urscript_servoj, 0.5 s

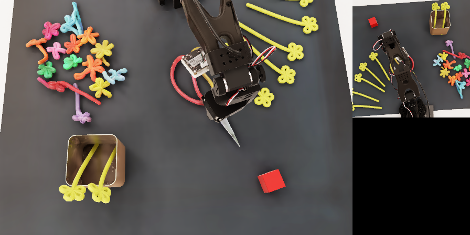R joints -19 38 -21 74 -74, 239 81 15, 0 0 -100, -55 83 0, 16. Camera 385 14 561, -24 -1 -97, -4 100 0
servoj([-0.3370, 0.6546, -0.3702, 1.2998, -1.2857])
rq_move(219)

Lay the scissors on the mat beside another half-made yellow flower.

servoj([-0.3489, 0.6788, -0.3943, 1.3037, -1.2886])
rq_move(255)
